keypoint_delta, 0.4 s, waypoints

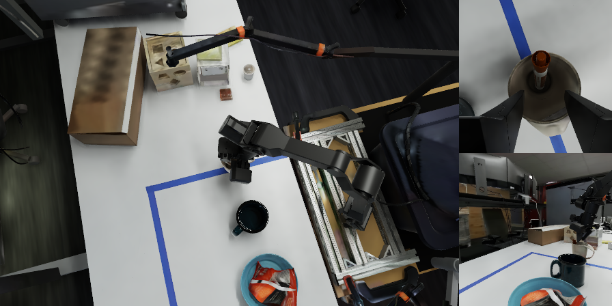R 20 951 247, -30 95 3, 9 0 100, 40. Camera 1078, 0 96 26, 100 0 0

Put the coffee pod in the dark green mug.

R524487568454493544523477576
